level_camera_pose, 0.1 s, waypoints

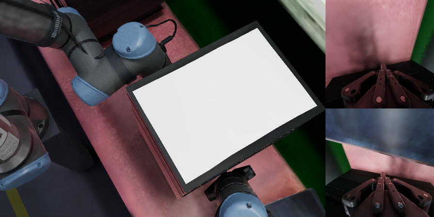R 163 792 84, 12 94 32, -84 27 -47, 0. L 49 791 291, 36 93 -7, 84 -29 47, 0. Camera 831, 0 95 32, 100 0 0
R541698271512594532416527453000 L512698323536593493584471547000

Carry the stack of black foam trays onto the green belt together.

R545697272513594533414527457000 L516698322536593493583471547000
